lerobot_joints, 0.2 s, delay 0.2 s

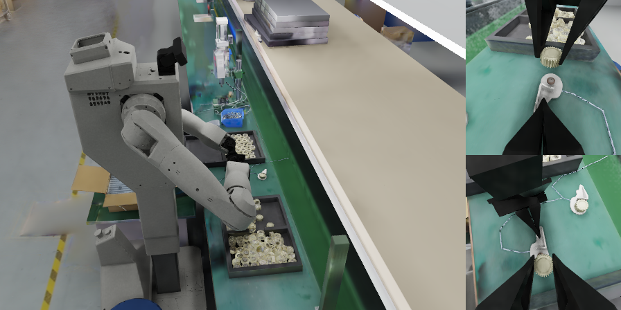R joints -56 -38 99 112 -60 -40 -9, 389 85 73, 15 56 -82, 96 -27 0, 29. L joints -3 50 -33 -100 17 0 48, 391 141 16, 10 -86 -51, -99 -11 0, 0. Camera 130 -1469 1299, 12 82 -56, 99 -14 0
{"right_j1.pos": -56.4, "right_j2.pos": -38.0, "right_j3.pos": 98.6, "right_j4.pos": 112.4, "right_j5.pos": -60.1, "right_j6.pos": -39.6, "right_j7.pos": -8.7, "right_grip.pos": 32, "left_j1.pos": -3.3, "left_j2.pos": 50.5, "left_j3.pos": -32.8, "left_j4.pos": -100.3, "left_j5.pos": 16.8, "left_j6.pos": -0.4, "left_j7.pos": 48.1, "left_grip.pos": 0}

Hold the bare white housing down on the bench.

{"right_j1.pos": -52.6, "right_j2.pos": -37.2, "right_j3.pos": 97.5, "right_j4.pos": 109.6, "right_j5.pos": -56.8, "right_j6.pos": -39.1, "right_j7.pos": -7.3, "right_grip.pos": 20, "left_j1.pos": -3.4, "left_j2.pos": 50.5, "left_j3.pos": -32.9, "left_j4.pos": -100.3, "left_j5.pos": 16.6, "left_j6.pos": 0.2, "left_j7.pos": 47.9, "left_grip.pos": 0}
